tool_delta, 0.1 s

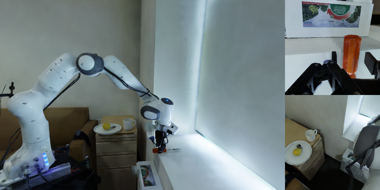R 103 463 837, -8 96 28, -16 -29 94, 52. Camera 496, 0 14 99, 100 0 0

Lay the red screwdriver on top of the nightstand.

R494503509498497501499
